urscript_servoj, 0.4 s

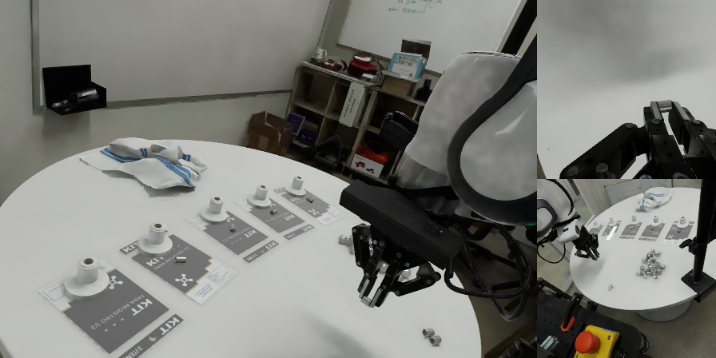R joints 3 32 -1 -147 19 180 84, 417 -11 78, 2 1 -100, 98 -19 2, 15. Camera 380 460 403, 43 -81 -41, -80 -55 25
servoj([0.0481, 0.5591, -0.0118, -2.5620, 0.3395, 3.1380, 1.4729])
rq_move(212)

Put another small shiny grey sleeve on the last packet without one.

servoj([0.1900, 0.6949, -0.0503, -2.2056, 0.0705, 2.8952, 1.2309])
rq_move(255)
